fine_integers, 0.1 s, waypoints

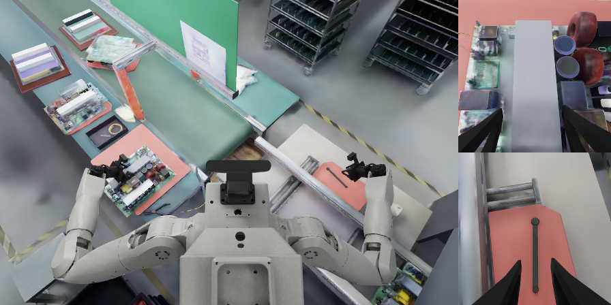R 452 -621 191, 47 34 -82, 59 -81 0, 34. L 462 563 157, 45 -45 -77, -70 -72 1, 68. Camera -178 37 1458, 50 -2 -86, 0 -100 2
45179,-62114,19062,-26905,-8730,-8516,3399,46212,56341,15679,25323,-10282,9068,6813

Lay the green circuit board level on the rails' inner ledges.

45179,-62116,19059,-27054,-8630,-8536,3512,46297,56425,15522,25368,-10198,9127,2816
